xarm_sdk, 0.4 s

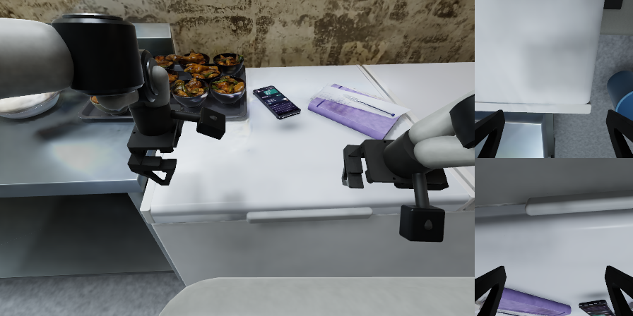R 327 -174 73, 35 -1 -94, 3 100 0, 89. L 365 193 85, 5 2 -100, -100 -3 -5, 89. Base. Camera 66 59 401, 70 1 -72, 0 -100 -1
right.set_servo_cartesian([327.0, -173.9, 73.1, 179.7, 20.3, 178.0])
right.set_gripper_position(841)
left.set_servo_cartesian([365.5, 192.8, 85.2, -177.1, 1.3, -88.1])
left.set_gripper_position(840)
base.move(0.0, 0.0, 0.0)

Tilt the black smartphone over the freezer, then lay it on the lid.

right.set_servo_cartesian([327.1, -173.9, 73.1, 179.6, 20.4, 178.0])
right.set_gripper_position(840)
left.set_servo_cartesian([365.7, 192.8, 85.3, -177.1, 1.3, -88.1])
base.move(19.2, 4.4, 0.0)
